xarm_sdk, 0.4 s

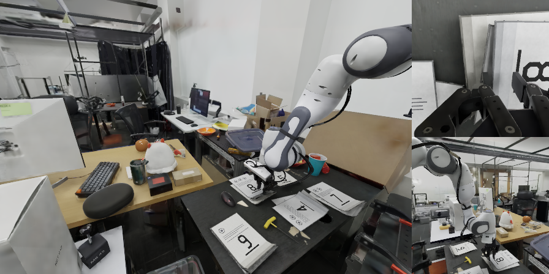R 599 -93 45, 7 -2 -100, 98 -18 7, 35. Camera 241 588 615, 72 -60 -36, -64 -77 0
arm.set_servo_cartesian([598.5, -92.8, 45.3, 175.7, 0.5, 79.6])
arm.set_gripper_position(343)

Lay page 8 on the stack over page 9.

arm.set_servo_cartesian([602.8, -92.6, 31.6, 174.8, 0.3, 79.0])
arm.set_gripper_position(341)
